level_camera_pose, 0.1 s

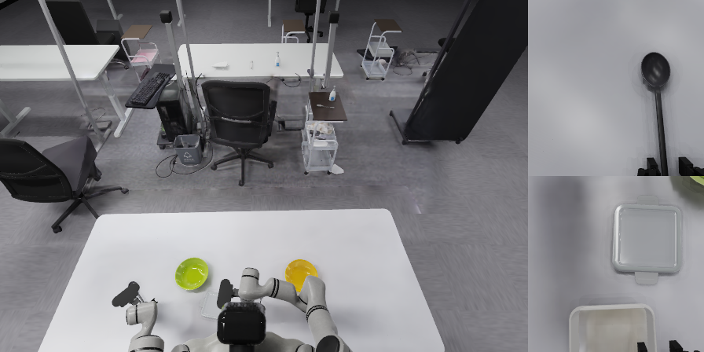R -65 1182 299, -8 100 2, 10 -1 99, 29. L -493 1231 309, -30 91 29, 70 0 72, 28. Camera 1248, 1 76 65, 100 -1 0
R484796325492600502510499599029 L377808327470591529570500572028

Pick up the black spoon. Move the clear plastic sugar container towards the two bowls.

R483799324491600501510499599024 L377809327470591530570500572013
